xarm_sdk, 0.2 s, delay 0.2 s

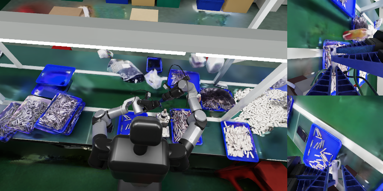R 479 -142 235, -1 63 -78, 43 -70 -57, 26. L 447 -141 229, 43 -65 -62, 5 -67 74, 10. Camera -183 -10 1378, 53 1 -85, 6 -100 3
right.set_servo_cartesian([478.9, -141.5, 235.5, -143.9, -15.1, 20.9])
right.set_gripper_position(217)
left.set_servo_cartesian([447.3, -140.8, 229.0, 130.0, -15.0, 21.2])
left.set_gripper_position(81)

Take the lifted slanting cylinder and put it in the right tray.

right.set_servo_cartesian([477.0, -139.5, 231.9, -143.7, -14.8, 20.9])
right.set_gripper_position(0)
left.set_servo_cartesian([447.6, -140.2, 228.9, 130.1, -15.0, 21.3])
left.set_gripper_position(0)
